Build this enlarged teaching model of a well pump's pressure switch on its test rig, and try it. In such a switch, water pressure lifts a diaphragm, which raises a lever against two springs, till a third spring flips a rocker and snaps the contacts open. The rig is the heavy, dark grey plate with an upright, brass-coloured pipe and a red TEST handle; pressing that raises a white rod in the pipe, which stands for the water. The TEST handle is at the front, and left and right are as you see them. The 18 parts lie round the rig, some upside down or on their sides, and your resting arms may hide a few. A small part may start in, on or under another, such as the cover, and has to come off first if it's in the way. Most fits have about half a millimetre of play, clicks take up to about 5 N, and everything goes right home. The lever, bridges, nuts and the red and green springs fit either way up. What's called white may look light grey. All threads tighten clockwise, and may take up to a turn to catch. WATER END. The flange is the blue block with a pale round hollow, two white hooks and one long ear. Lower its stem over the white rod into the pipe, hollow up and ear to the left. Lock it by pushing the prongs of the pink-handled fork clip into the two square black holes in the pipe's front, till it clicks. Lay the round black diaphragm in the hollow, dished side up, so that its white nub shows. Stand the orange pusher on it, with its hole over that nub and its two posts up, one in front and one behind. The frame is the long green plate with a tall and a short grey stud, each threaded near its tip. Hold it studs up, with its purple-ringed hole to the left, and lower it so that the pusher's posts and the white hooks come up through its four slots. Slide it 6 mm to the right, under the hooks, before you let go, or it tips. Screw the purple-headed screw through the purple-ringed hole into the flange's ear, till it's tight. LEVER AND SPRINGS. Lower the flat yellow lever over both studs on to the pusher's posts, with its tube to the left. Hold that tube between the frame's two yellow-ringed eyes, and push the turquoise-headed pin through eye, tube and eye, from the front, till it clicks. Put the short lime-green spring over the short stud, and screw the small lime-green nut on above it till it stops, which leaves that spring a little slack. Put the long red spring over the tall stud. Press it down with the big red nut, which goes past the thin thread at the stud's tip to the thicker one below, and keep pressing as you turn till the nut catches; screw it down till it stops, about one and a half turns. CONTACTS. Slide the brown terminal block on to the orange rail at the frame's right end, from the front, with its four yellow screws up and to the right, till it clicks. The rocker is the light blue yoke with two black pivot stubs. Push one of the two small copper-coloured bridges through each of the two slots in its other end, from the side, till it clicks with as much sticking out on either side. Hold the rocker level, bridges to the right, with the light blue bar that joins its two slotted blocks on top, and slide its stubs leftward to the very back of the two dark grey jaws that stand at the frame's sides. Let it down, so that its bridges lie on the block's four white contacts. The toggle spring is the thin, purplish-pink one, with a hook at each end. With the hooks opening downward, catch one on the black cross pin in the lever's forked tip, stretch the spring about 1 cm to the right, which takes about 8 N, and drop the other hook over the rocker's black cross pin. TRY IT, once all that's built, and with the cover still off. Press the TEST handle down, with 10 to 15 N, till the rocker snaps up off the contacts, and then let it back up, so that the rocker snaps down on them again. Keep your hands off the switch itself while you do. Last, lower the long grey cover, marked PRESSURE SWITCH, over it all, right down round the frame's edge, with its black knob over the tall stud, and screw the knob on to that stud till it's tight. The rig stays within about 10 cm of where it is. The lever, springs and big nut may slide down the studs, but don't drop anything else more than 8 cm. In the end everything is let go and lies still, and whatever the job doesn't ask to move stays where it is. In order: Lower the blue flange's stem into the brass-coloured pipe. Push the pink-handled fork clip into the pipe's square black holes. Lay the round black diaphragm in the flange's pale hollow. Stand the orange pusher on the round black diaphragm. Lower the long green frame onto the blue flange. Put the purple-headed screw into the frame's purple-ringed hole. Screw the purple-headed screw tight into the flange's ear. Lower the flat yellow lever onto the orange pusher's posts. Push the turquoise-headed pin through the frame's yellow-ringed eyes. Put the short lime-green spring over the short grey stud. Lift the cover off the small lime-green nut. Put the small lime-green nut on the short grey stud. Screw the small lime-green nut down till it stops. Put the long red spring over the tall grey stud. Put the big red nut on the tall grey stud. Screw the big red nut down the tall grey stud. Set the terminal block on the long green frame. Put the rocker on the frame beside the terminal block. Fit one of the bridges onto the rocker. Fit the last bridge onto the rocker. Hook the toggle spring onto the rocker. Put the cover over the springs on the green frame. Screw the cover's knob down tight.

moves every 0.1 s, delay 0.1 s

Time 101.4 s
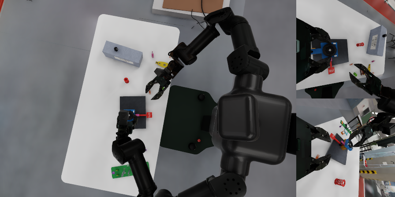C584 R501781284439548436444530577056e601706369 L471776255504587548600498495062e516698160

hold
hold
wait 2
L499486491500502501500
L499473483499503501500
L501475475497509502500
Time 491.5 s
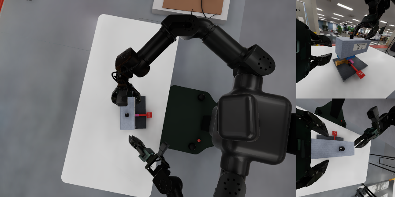C584 R472753267501585447400501499094e541669342 L474761224434543562546588489029e551684122

R511487533497508498500 L497462512497498491500
R507492519498505499500 L497473508498499496500
R508493519499505498500 L497477509498499496500
R513490525498507497500 L499480509496498491500
R512489534497510498500 L497470516496499492500
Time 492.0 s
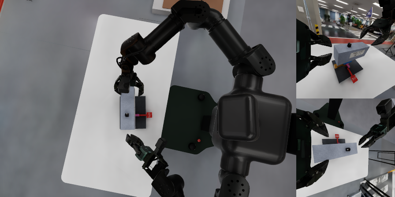C584 R476747280497583444401504511094e550666353 L473748227440557556561578486029e551680122

R509493520498506499500 L497479511498499496500
R511494519498506498500 L497481511498499496500
R516492525497509497500 L499485511496497491500
R516492533497511496500 L496477517496498492500
R511495518498506498500 L497484511498500496500e482500512
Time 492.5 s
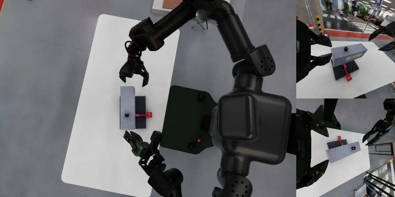C584 R482743294492581441404509526094e562665363 L473740233448570549574566484029e540678128

R513496517497507497500 L495486511497498495500e477501518
R520496523495511495500 L498492513494495489500
R516498523496511497500 L496486517496497493500
R517502516495511496500 L494488517495496491500
R522505514493514494500 L496492519492495487500
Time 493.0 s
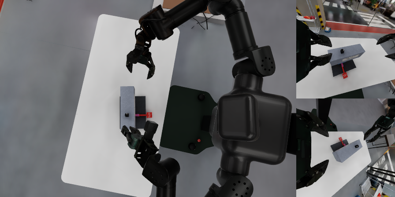C584 R489741305486577438410517541094e574666370 L473736239458582540584552483029e525676140

R522512510493516494500 L494491523492495487500
R521518501493515493500 L495496521491494487500
R517525490492514493500 L495500518491493488500
R513529485492513493500 L496503516491493488500
R511523487494508495500 L496503510494495492500
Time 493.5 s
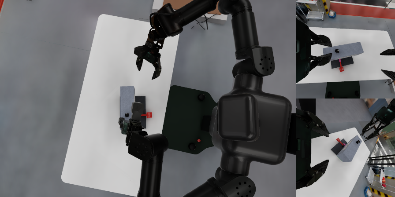C584 R497749305476571433428533561094e585671374 L472736249478595522596526486029e510669164

R506521485496507496500 L496504507494496494500e495482526
R503524479495508496500 L498506506493495492500e496480530
R506527476495507495500 L495504507493495494500
R505520485497504496500 L497503503496497496500
R503515487497502498500 L498504502496497496500
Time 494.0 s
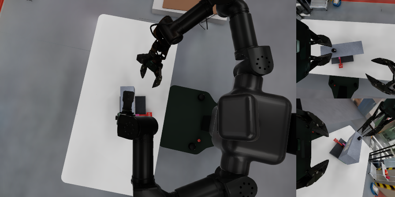C584 R499761297472567431440543567094e583676374 L471738253490599510599511491029e506662180

R499513487497503499500 L498504502496497496500
R502514488498503497500 L498503502496498497500e501487516
R500511490499502498500e492501497 L498502500497498497500e502486513
R500509493499502499500 L495500500498498499500
R501507495 L497501500498498499500
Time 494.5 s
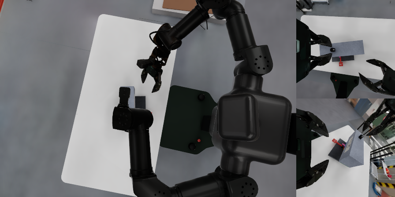C584 R499766291470565430443547568094e580678372 L471740254496600504600504494029e506658187

R500506495499501499500 L499502501498499498500
R500506494498501499500 L499501500498499499500
R500506495 L498501500498498499500e502490508
R501507495499502499500 L499501501e503489509
R500504497 L495499499
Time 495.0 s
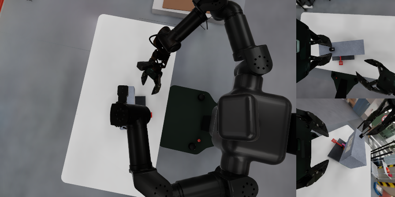C584 R498770288469564430446549569094e578680372 L472742255500600501600500497029e507656192

R502502499 L498499499
hold
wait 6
L500504499500500499500
L501508498
L501509497
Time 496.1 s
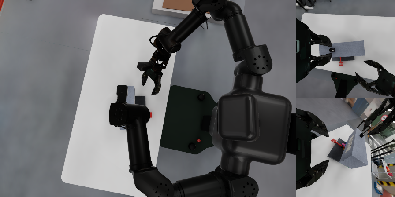C584 R499771288469564430447549569094e578680371 L471742254499600501600501497029e507655193

L501509498
L501508499e500499503
L501509499e501498504
L497507498
L499505499
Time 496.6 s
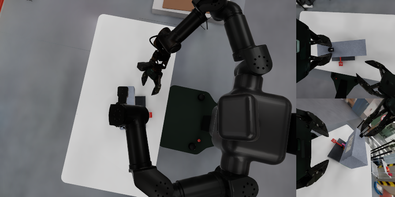C584 R499770288469564430447549569094e578680371 L471746254500600501600500497029e507656193

L500503500
hold
hold
hold
L500501500499499499471
L500501500499500500471
